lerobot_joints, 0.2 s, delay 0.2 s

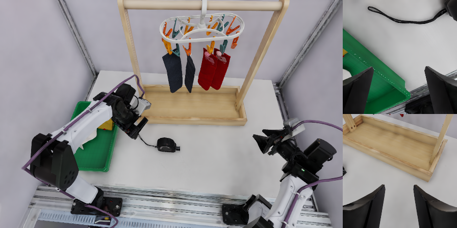R joints -42 48 32 -12 -71 -25, 260 -331 231, 85 51 -14, 51 -86 -1, 43. L joints -19 93 74 -57 5 20, 298 204 138, 22 -17 -96, -63 -77 -1, 80. Camera -107 -13 889, 56 4 -83, 6 -100 -1
{"right_j1.pos": -42.1, "right_j2.pos": 48.0, "right_j3.pos": 32.3, "right_j4.pos": -11.9, "right_j5.pos": -70.9, "right_j6.pos": -25.4, "right_grip.pos": 50, "left_j1.pos": -18.8, "left_j2.pos": 92.6, "left_j3.pos": 74.2, "left_j4.pos": -57.0, "left_j5.pos": 4.6, "left_j6.pos": 20.2, "left_grip.pos": 92}

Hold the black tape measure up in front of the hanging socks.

{"right_j1.pos": -42.1, "right_j2.pos": 48.0, "right_j3.pos": 32.3, "right_j4.pos": -11.9, "right_j5.pos": -70.9, "right_j6.pos": -25.4, "right_grip.pos": 50, "left_j1.pos": -30.1, "left_j2.pos": 99.7, "left_j3.pos": 83.9, "left_j4.pos": -64.3, "left_j5.pos": 3.8, "left_j6.pos": 30.7, "left_grip.pos": 92}
